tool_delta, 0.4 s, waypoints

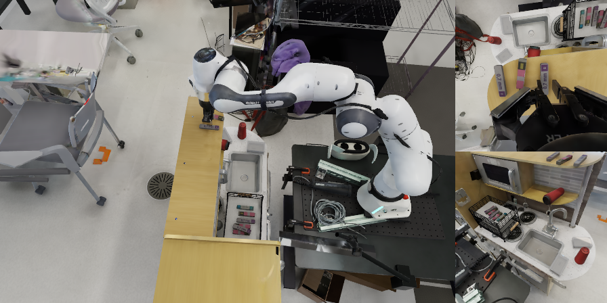R -69 996 741, 0 100 1, -17 1 -99, 27. Camera 1469, 0 86 51, 100 0 0

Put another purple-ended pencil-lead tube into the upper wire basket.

R498498501498500497499
